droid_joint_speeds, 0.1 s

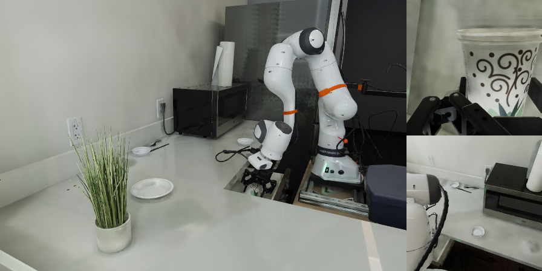R joints 22 23 27 -146 -86 153 24, 266 323 -103, 34 -7 -94, -91 -28 -31, 73. Camera -31 1297 447, 47 -84 -27, -87 -49 0

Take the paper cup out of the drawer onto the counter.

[0.01, 0.08, -0.04, 0.04, -0.11, -0.01, 0.07, 0.18]
